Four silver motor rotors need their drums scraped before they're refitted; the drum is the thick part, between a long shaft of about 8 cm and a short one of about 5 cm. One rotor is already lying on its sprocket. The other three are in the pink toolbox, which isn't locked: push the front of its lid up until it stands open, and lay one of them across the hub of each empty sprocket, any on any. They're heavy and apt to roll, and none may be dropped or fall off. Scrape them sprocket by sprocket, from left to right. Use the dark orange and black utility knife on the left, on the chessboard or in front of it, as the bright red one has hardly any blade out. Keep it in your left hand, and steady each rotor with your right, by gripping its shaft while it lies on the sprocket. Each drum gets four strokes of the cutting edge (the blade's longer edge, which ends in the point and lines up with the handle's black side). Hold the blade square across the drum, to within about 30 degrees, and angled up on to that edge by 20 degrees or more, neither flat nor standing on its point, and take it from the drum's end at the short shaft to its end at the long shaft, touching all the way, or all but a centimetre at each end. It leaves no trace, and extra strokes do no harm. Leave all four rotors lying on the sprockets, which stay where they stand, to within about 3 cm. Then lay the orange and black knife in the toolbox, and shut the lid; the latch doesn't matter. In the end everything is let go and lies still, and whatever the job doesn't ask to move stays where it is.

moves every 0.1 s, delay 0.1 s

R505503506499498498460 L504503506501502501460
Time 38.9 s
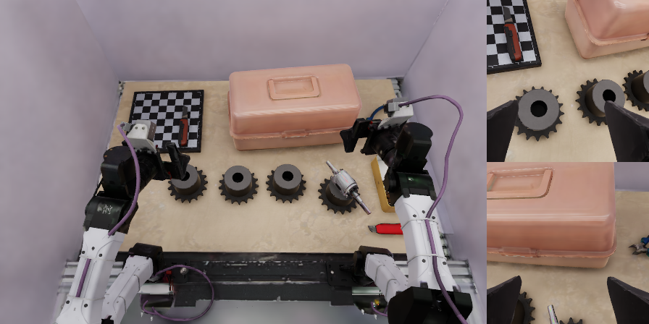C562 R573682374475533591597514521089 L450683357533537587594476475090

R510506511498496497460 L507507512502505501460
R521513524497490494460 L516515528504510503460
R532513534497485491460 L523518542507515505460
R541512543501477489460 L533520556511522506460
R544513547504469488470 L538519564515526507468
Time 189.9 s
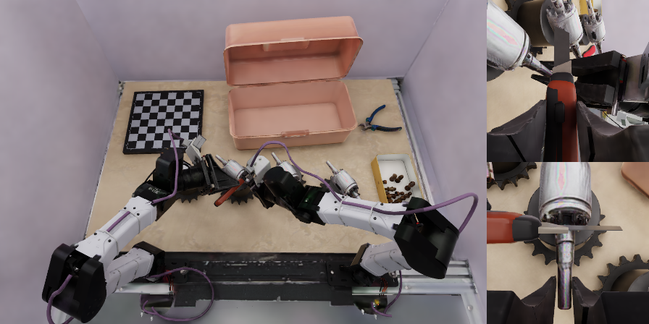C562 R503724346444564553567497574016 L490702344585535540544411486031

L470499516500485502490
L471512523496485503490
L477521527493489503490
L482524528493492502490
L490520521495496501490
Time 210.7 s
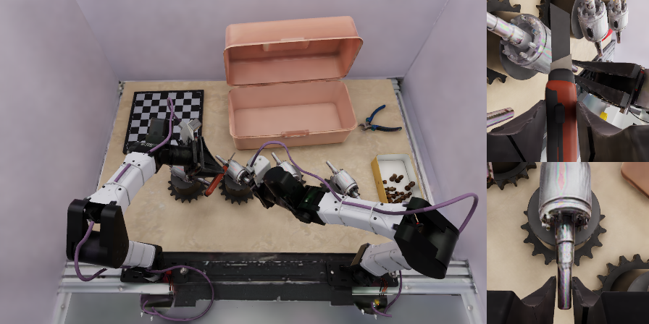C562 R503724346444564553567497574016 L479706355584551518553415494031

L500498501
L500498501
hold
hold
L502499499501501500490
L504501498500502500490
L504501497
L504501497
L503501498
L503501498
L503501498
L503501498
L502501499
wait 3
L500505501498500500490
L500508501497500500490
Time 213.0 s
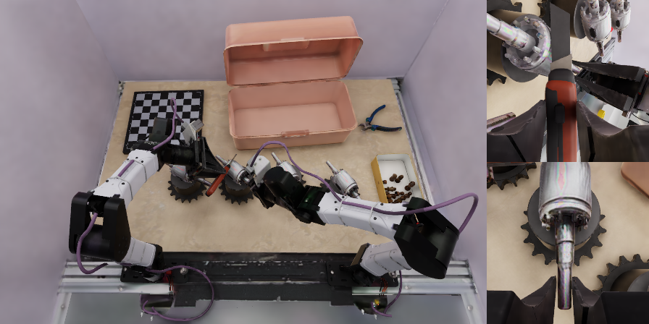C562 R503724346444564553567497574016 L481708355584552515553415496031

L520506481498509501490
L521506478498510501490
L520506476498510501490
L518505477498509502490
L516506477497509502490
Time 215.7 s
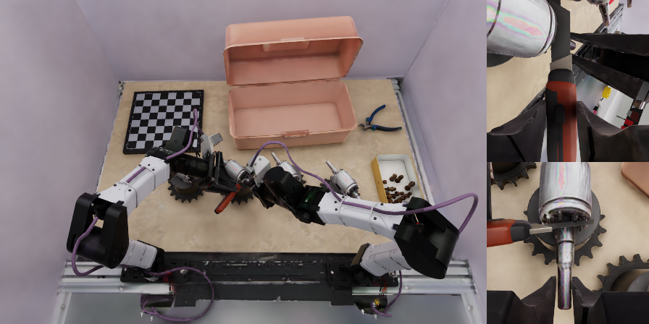C562 R503724346444564553567497574016 L488711342585553500553415491031

L486489518505492499490
L487490520505493499490
L489490521505493499490
L492491521504494500490
L493491522505494500490
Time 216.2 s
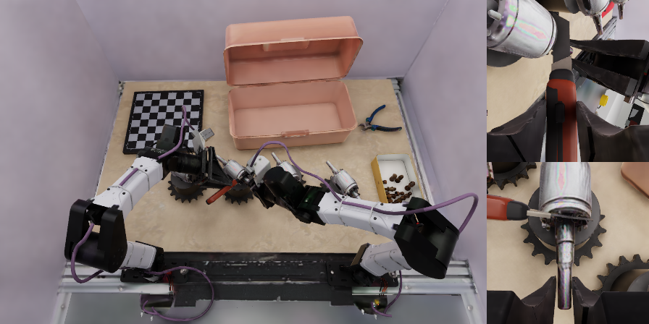C562 R503724346444564553567497574016 L485708346586551507551414492031

L494492521505495501490
L495492520505495501490
L495492520505495501490
L495492520505495501490
L495492520505495501490
L495492520505495501490
L496493519505496501490
L497495516504497501490
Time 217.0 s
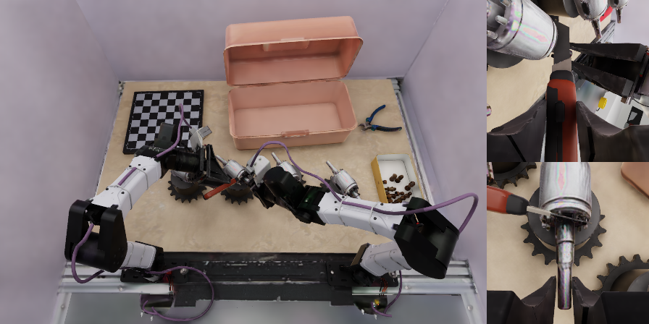C562 R503724346444564553567497574016 L484707347586551508551414492031

L498496515504497501490
L498496514505497501490
L499497512505498500490
L500498509504499500490
L501498508504499500490
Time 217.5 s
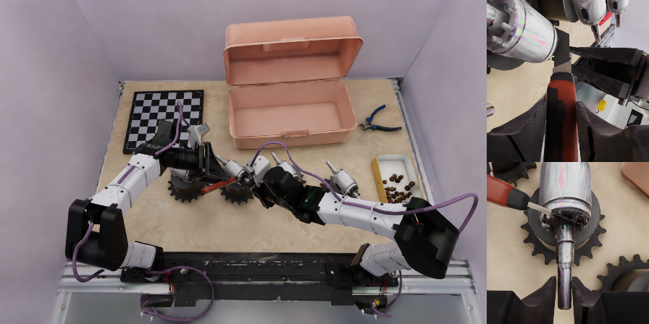C562 R503724346444564553567497574016 L483706349585551510552415493031

L501499507504499500490
L501499507504499500490
L501499506503499500490
L501499506503500500490
L501499505503500500490
hold
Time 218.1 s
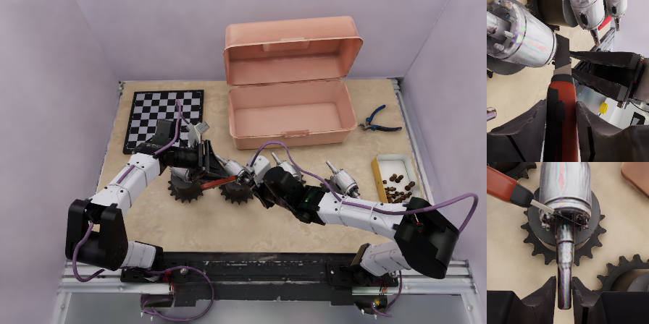C562 R503724346444564553567497574016 L483706350585551512552415492031

L501503495
L501504493497501500490
L501504493497501500490
R500500500500500500529 L504496490497501500490
R500500500500500500529 L507488488497501500490
R503494496501499502527 L506473489
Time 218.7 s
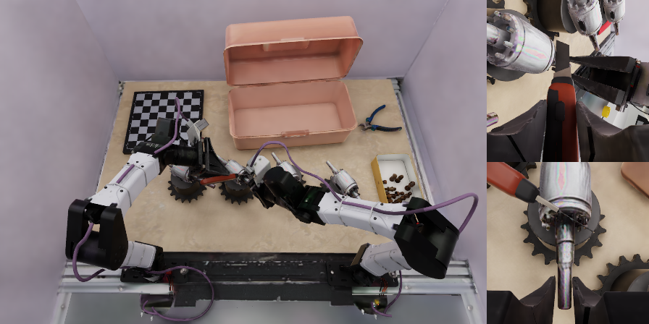C562 R503724346444564553567497574029 L484705353585550515552415489031

R506486494503499505500 L504458490497501500490
R514472486506499510500 L511454489497500497490
R520459480509499514500 L520462481494500494490
R528451474509504514500 L542477476492498492490
R534450470507509511500 L561483478493497489490
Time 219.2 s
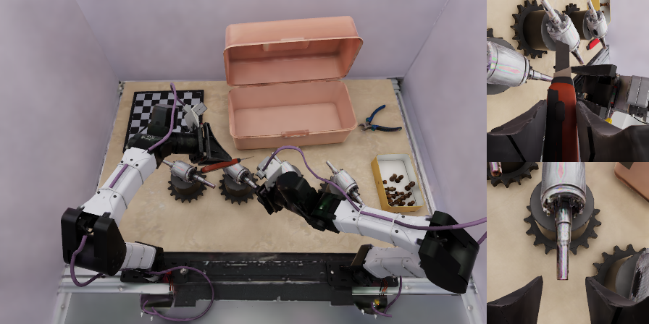C562 R508720342441559555567498574044 L485693358584548523552417483031

R539460476503515505500 L569494484495494488490
R547474485499520499500 L567505491496490488490
R554494503494522491500 L552516499495489491490
R557501514493521487500 L541524505494491494490
R554506514491518488500 L524528506492494498490
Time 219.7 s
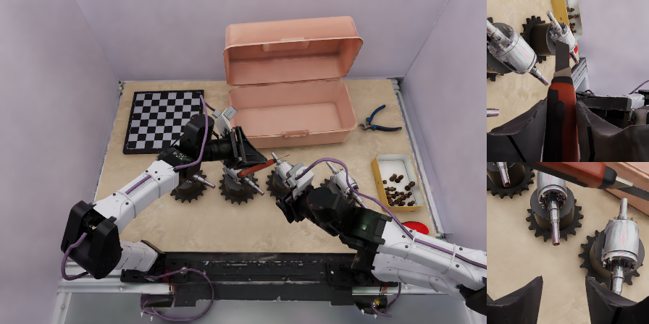C562 R523704333444551565575499566044 L511689355589536530542411483031

R553511511489516490500 L513528500491498500490
R537516503491510494500 L506521491492501501490
R523518499493505498500 L503517485492503502490
R508517497497501500500 L501516482492504502490
R503520498 L500517481492504503490
